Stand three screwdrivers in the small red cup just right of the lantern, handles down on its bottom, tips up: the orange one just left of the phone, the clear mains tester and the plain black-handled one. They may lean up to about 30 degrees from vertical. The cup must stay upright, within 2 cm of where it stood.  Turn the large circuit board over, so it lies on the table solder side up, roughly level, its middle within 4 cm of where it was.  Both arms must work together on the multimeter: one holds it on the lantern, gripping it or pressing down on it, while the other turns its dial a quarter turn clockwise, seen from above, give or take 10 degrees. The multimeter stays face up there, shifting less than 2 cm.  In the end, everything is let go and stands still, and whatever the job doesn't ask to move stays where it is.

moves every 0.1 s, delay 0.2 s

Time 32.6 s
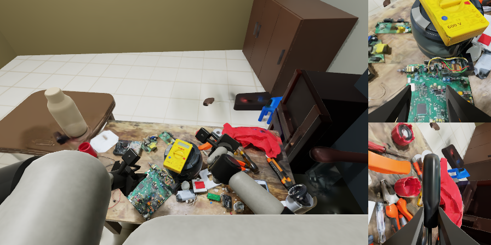C546 R536648361515561578552428546015e574605260 L460654334553562558570507429040e408562251

R510492507494472460490
R511490510495473460490
R510488512496473461490
R507488513496472461490
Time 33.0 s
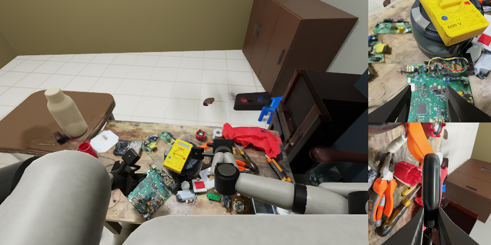C546 R535650359515562577489424564015e586587278 L460654334553562558570507429040e408562251

R501489512494471462490
R498488511494471463490
R498488511495471463490
R499491508495471462490
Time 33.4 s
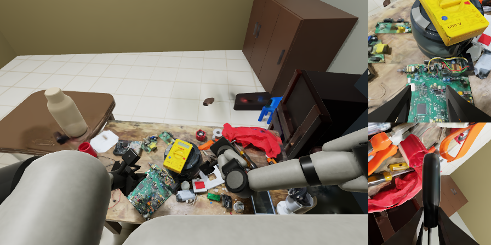C546 R538649360517562577429454553015e585565293 L460654334553562558570507429040e408562251

R498492507495475466490
R497492507496478471490
R498500510498488485490
R500507512500497495490
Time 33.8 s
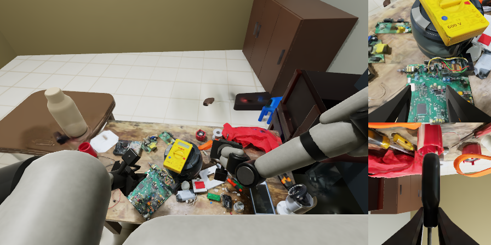C546 R538648361517561577402501521015e579551299 L460654334553562558570507429040e408562251

R501512509
R498511500e505513497
R497509500e506511497
R502508502
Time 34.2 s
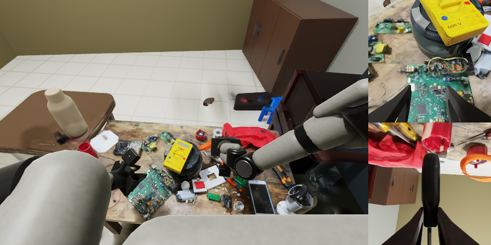C546 R539649366518559579402510515015e576550301 L460654334553562558570507429040e408562251

R505511502
R501509502
R498507503
R498508503
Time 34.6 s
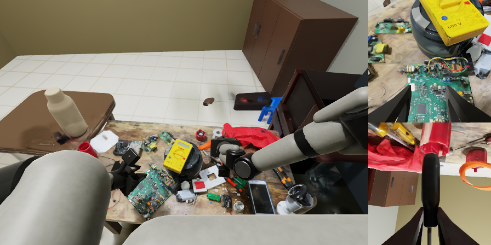C546 R540652367519559579402511515015e577553300 L460654334553562558570507429040e408562251

R499507501
R499504499
R497502499
R498501499
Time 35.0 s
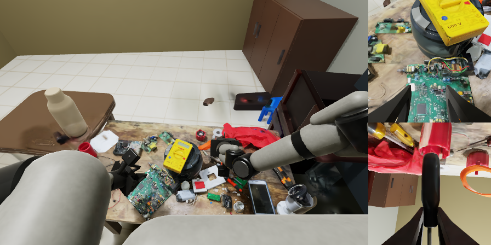C546 R540654368519559579402511515015e576555300 L460654334553562558570507429040e408562251

R498501499
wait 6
R501501512
R502502524500499500490
R503503530
R503507527500500499490
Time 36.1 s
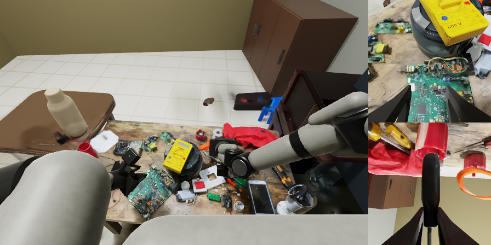C546 R539655371517560578402510514015e575556300 L460654334553562558570507429040e408562251

R500517513
R497523504
R497518497
R497515498
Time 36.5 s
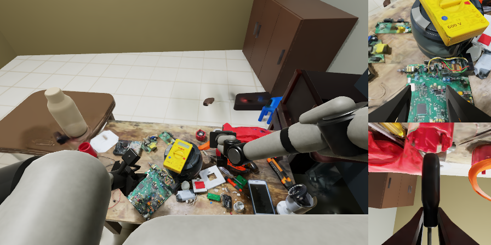C546 R540657380518559579402511515015e570559301 L460654334553562558570507429040e408562251

R498513501
R499511503
R499509499
R498507499
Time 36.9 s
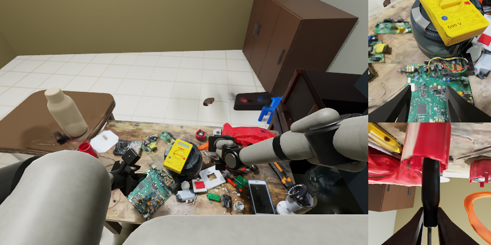C546 R540664380518559578402511515015e567565300 L460654334553562558570507429040e408562251

R499505502
R500507502
R499508500
R499507500
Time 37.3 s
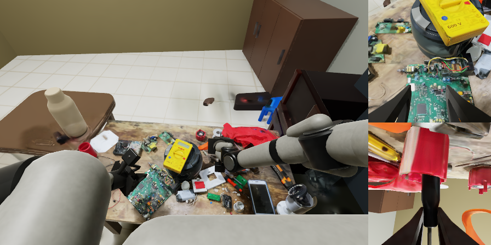C546 R539667380518559578402511515015e565568299 L460654334553562558570507429040e408562251

R498507501
R499504501
hold
hold
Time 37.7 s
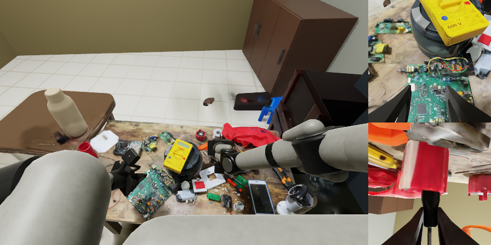C546 R539671380518560578402511515015e562571298 L460654334553562558570507429040e408562251

hold
hold
hold
hold
R500499500500499500514
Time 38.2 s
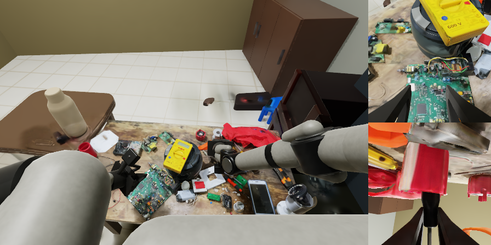C546 R539671380518559578402511514015e562571298 L460654334553562558570507429040e408562251

R500499500500499500510
R501499501500500499508
hold
hold
hold
